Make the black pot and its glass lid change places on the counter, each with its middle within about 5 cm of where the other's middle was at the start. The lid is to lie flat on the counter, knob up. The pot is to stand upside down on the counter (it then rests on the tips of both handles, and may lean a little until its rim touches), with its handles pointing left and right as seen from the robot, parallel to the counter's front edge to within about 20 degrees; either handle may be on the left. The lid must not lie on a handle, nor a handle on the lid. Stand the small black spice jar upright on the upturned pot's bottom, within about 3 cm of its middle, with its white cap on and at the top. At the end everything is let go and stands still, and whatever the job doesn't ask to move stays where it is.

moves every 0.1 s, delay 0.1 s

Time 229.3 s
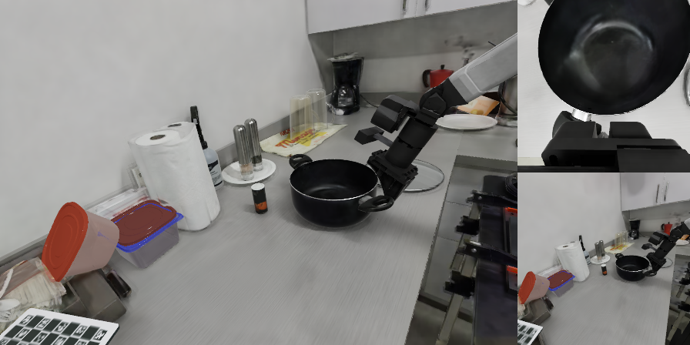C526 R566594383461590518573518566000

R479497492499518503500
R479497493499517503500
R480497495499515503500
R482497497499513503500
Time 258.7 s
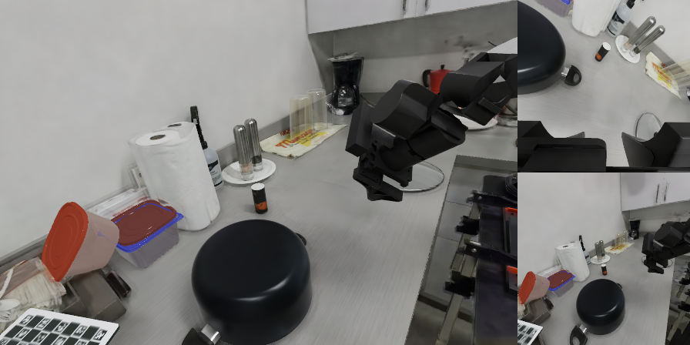C526 R551571373457566562539452578067

R525510531496513509500
R525510532496513509500
R525510531497512509500
R526510531497512509500
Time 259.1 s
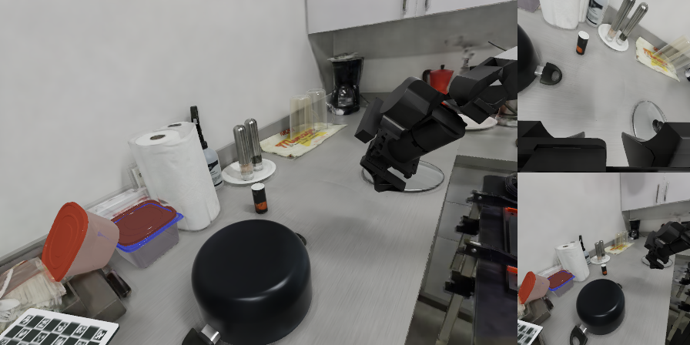C526 R561574383462566565554458573067

R526510531498511509500
R525509532498511509500
R525510532499510509500
R525509532499510508500
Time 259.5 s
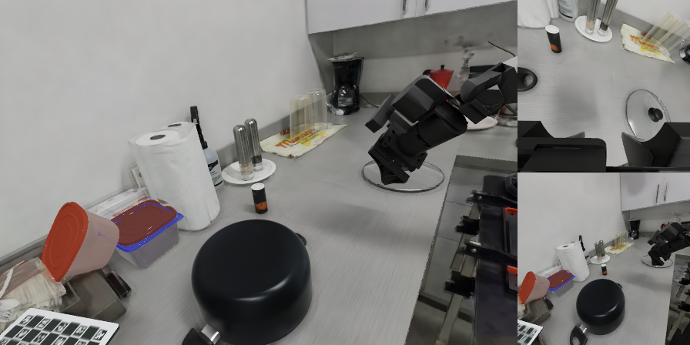C526 R571577394467565568568466565067

R525509533499509508500
R525508533499509508500
R526509533500509508505
R526510532500509508505
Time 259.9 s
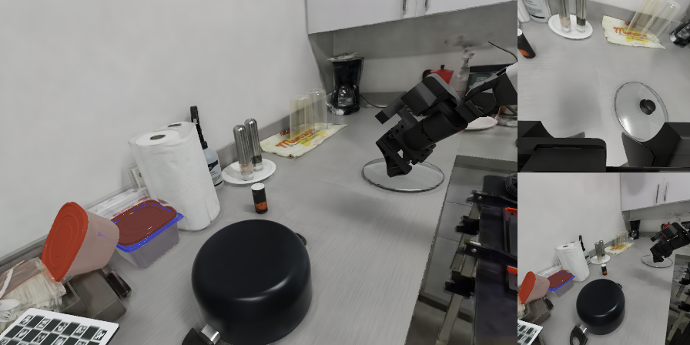C526 R580580405473565571580474554067

R526512532499509507500
R527513532499509507500
R527515532499509507500
R527514532499509507500
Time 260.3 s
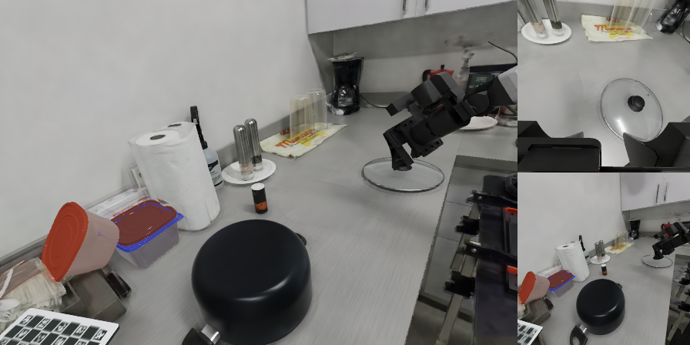C526 R590582415477563574588482543071

R528514532499509507500
R528513533499509507500
R517507525501506505500
R514502526502505506500
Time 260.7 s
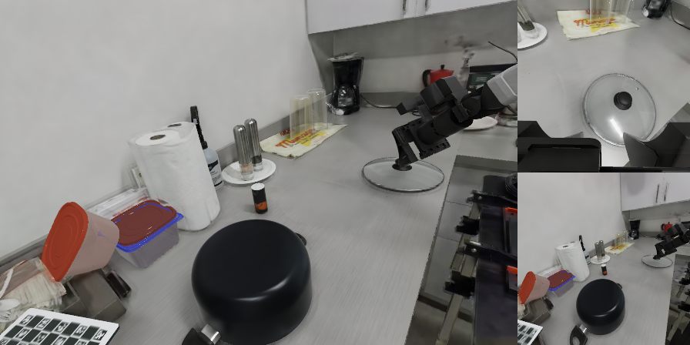C526 R601588424483565574594488531071

R512499527503505506500
R515500528503506506500
R513500522503506504500
R510501518502505504500
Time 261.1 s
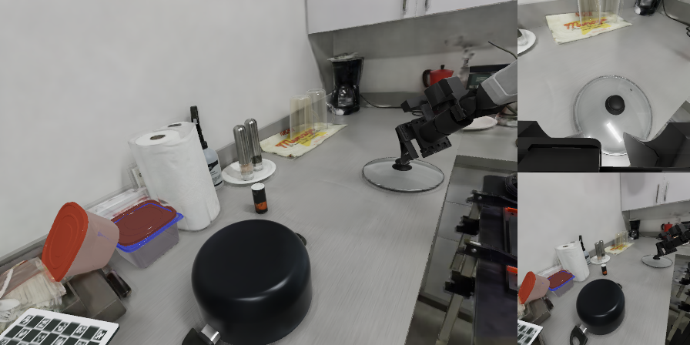C526 R605589430484564575596493526071

R509501517502504504500
R511501518501505503500
R511502516501505503500
R509501514501504503500
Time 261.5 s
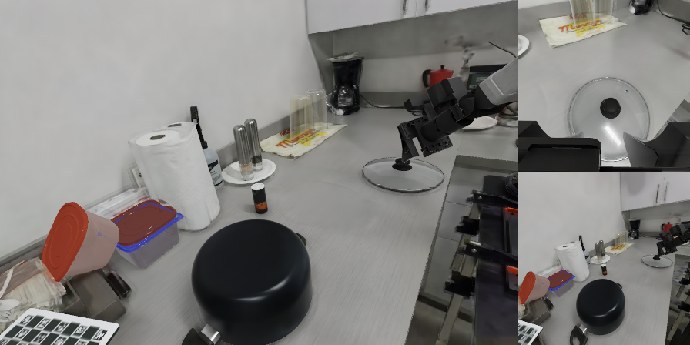C526 R607589433486564576597495523071

R508502513501504503500
R509503513501504502500
R509503514501504502500
R507502512501504502500
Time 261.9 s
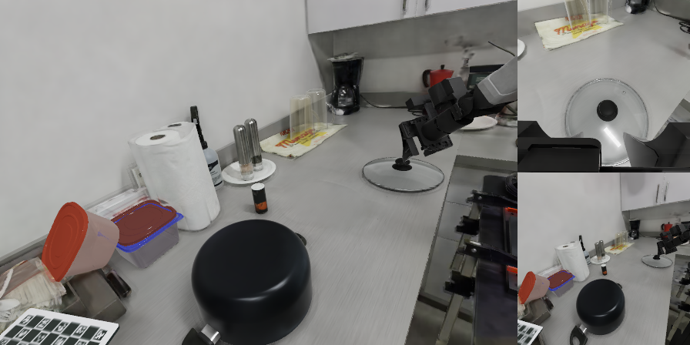C526 R609590435486564576598497520071

R506500510501503502500
R504500508
R504500507
R504501507
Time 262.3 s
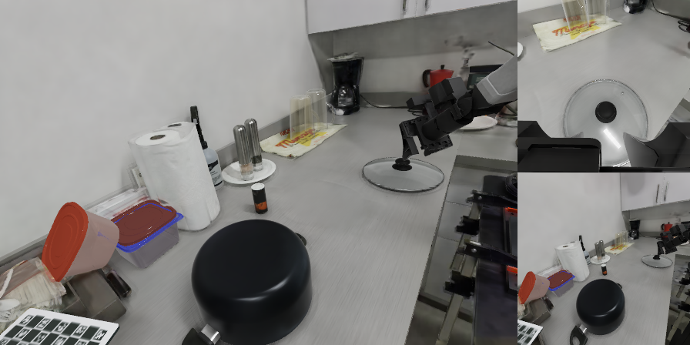C526 R609590436486563576598498519071

R504501507
R504501506
R502500503
hold
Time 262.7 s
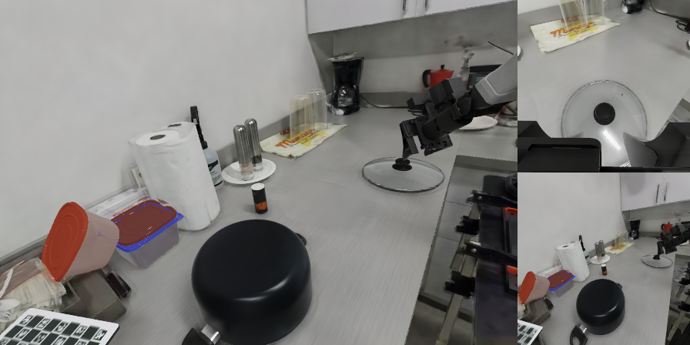C526 R610590437487563577598499517071

hold
hold
hold
R499506508
R498512515
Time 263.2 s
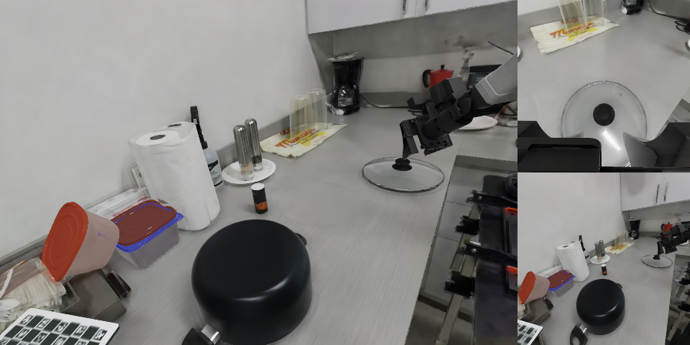C526 R610590438487563577599499517071

R498518523
R498519523
R498513521
R498509519
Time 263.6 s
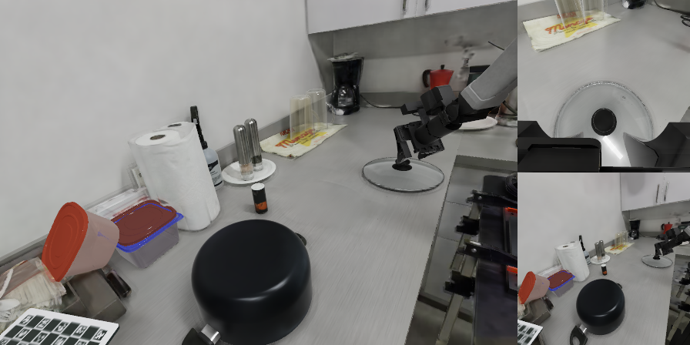C526 R609597444488564576599499517071

R499505516
R499506514
R499506510
R500505506
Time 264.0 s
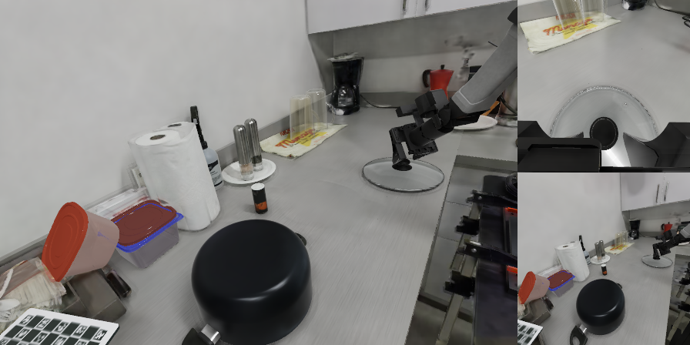C526 R609599449487563577599499517071

R500504505
R500505505
R500506507
R500508507
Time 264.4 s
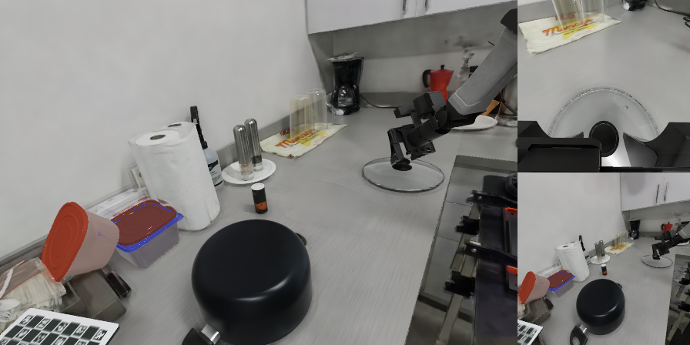C526 R608600451487562577599499517071

R500506504
R500504501
R501502500
hold
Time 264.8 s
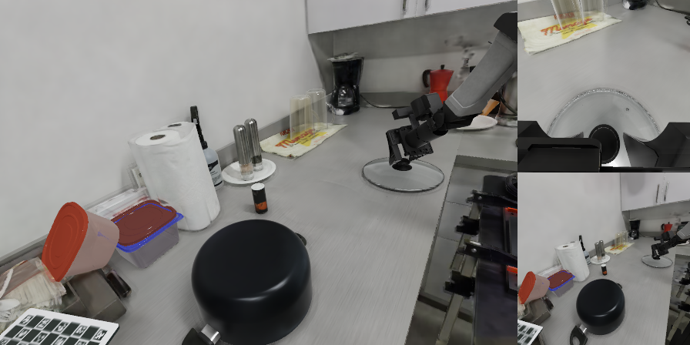C526 R608602453487563577599499517071

R501502499
R501502499
R501502499
R501502499
R500502499
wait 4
R500501499500500499460
R500500499500500500460
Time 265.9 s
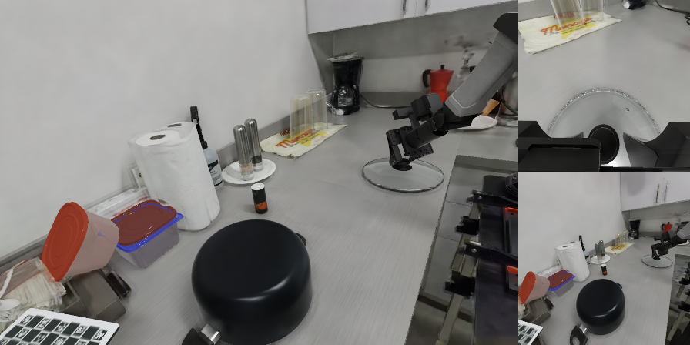C526 R608602453487563577599499517065

R500501499500500500460
R500500499500500500460
R500500499500500499460
R501500499500500499460
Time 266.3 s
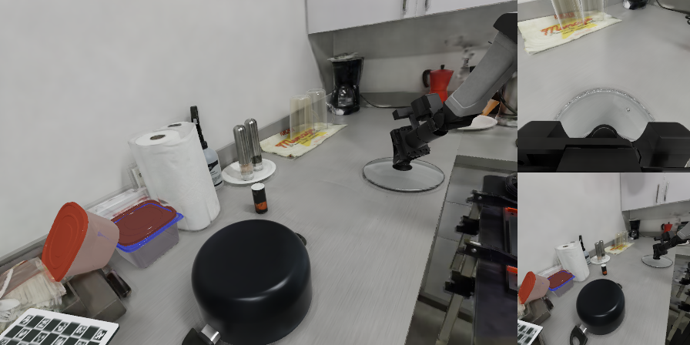C526 R608602453487563577598499517042

R500483499
R499465498
R487457493500496500490
R476449490502493500490
R464449493506490501490
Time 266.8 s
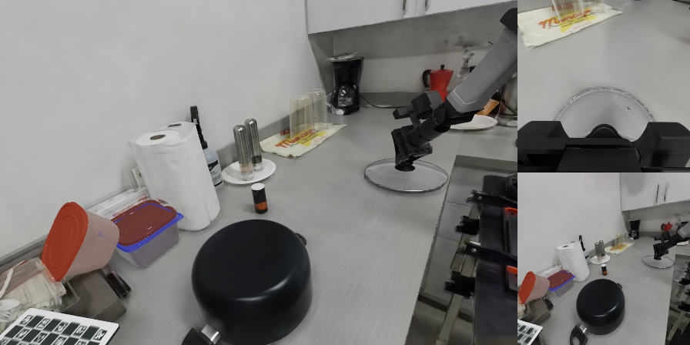C526 R608601448488568572598499518042

R454451496509488502490
R451455498511487502490
R453458498511488503490
R455461497511488503490
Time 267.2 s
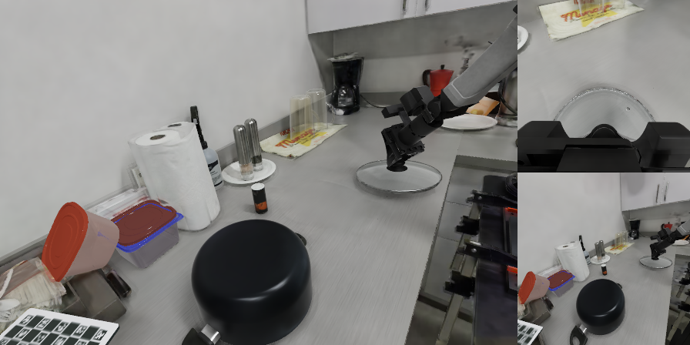C526 R596597442480571568595499530042

R456462496511489504490
R455463495511489504490
R454465493511488505490
R453466493511488505490
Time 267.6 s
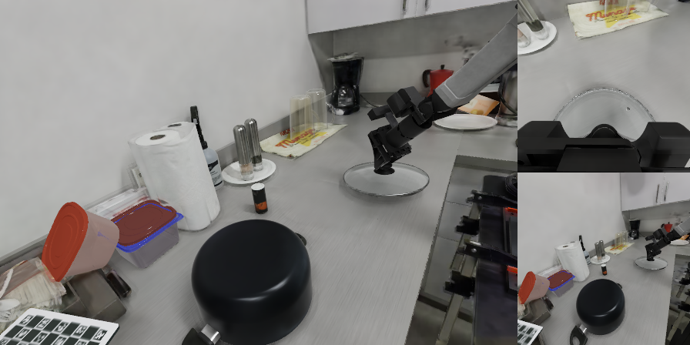C526 R583595436471570565590499543042

R454468493510489505490
R453468494510489506490
R452469494510489506490
R451470495510489506490
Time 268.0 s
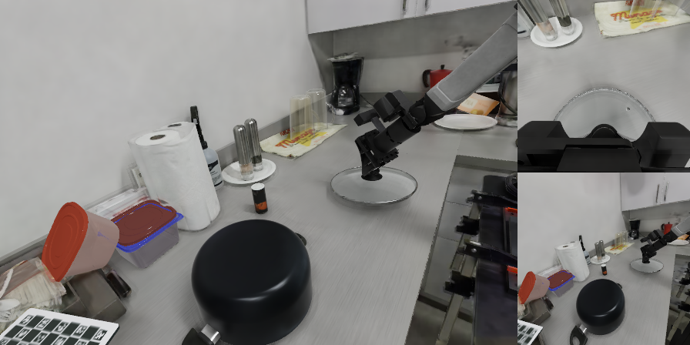C526 R570595429462571560584499555042

R450472496510489507490
R449474497510489507490
R448476500509490507490
R445476502510490508490
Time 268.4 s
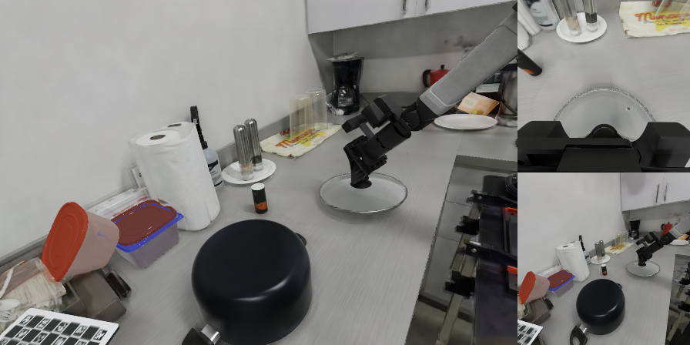C526 R559597420455571554576499565042

R445475503510490509490
R455471508511493510490
R462476512511495510490
R466480515511496511490
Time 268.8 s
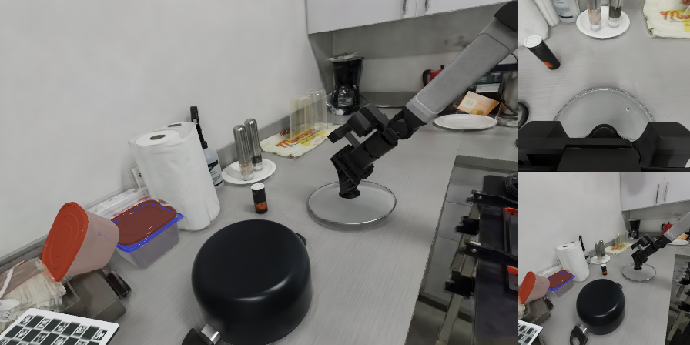C526 R549600415450572548568499573042

R466484515510497511490
R471486514509497510490
R475486513508498509490
R479486513508498508490
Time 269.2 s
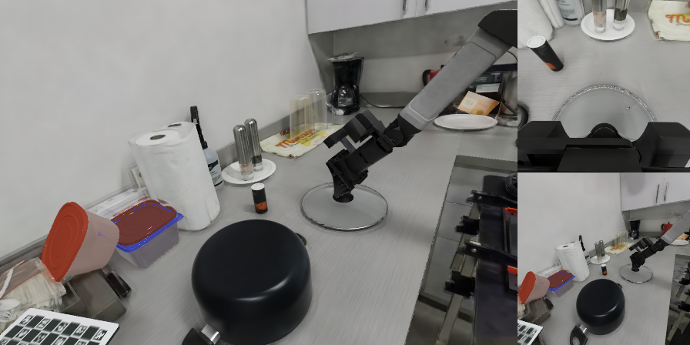C526 R545602415447570548567499574042

R482487511507499507490
R484490510507499506490
R486493508506499505490
R487496506505499505490
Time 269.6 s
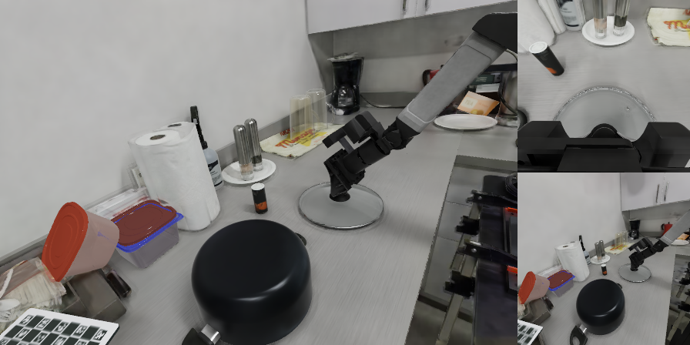C526 R543602417445567550567499574042

R489499505504499504490
R491499503503499503490
R493499501502499502490
R495499500
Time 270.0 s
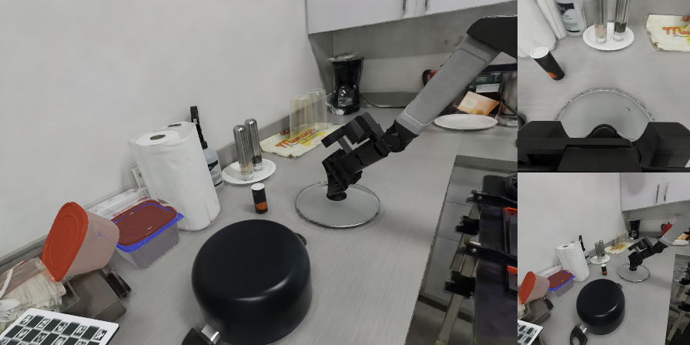C526 R541602418443564552567499574042

R495499499
R495499499
R495499499
R495500499
R496500499
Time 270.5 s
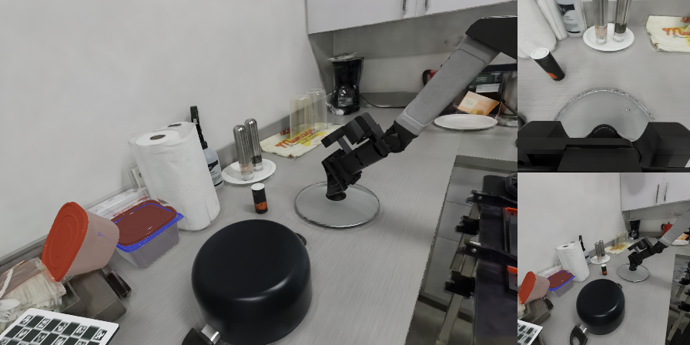C526 R540602419443563552567499574042

R498500499
R499500499
hold
hold
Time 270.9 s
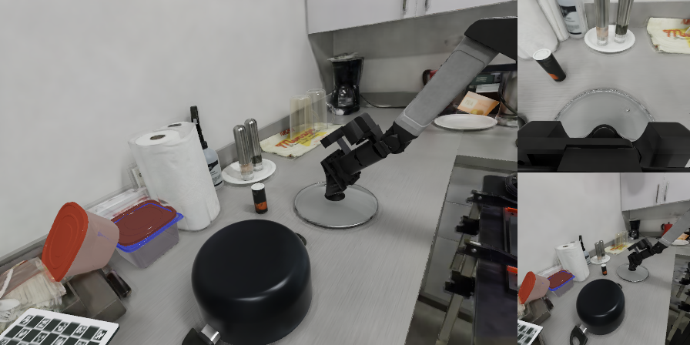C526 R540602418442563552566499575042

R500500500500500500522
R500500500500500500522
R500500500500500500521
hold
R503501501
